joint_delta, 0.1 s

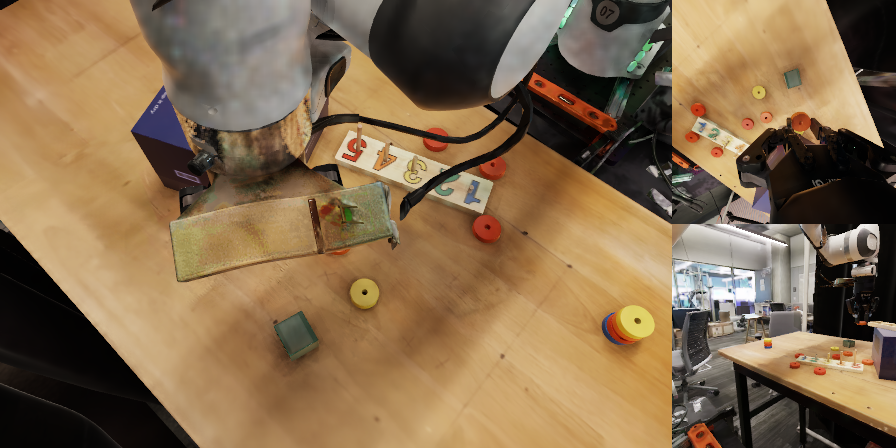R joints 1 38 0 -72 -1 111 119, 743 10 131, 3 0 -100, 88 -48 3, 35. Camera 830 208 556, -30 -35 -89, -75 66 0

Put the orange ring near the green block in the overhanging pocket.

R482445500454511500482465
